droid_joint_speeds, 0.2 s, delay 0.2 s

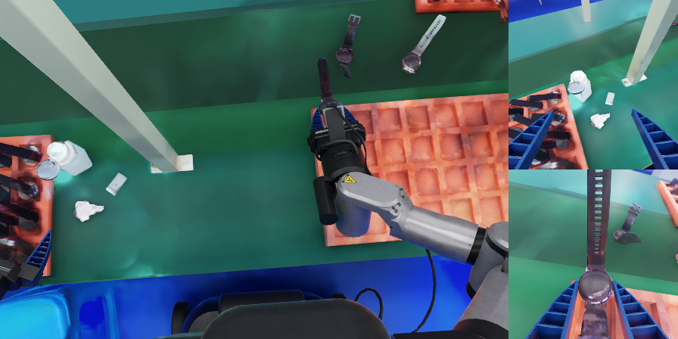R joints -34 -48 65 -101 17 57 -10, 483 -203 64, 83 -2 -55, 10 -98 18, 44. L joints 31 24 57 -124 -87 -76 -36, 251 418 240, 77 -30 -56, -37 -93 -2, 102. Camera 182 -4 1040, 18 -1 -98, -8 -100 0

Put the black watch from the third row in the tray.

[0.29, -0.84, 0.77, -0.96, 0.72, 0.36, 0.94, 1.00, 0.00, 0.00, 0.00, 0.00, 0.00, 0.00, 0.00, 0.00]
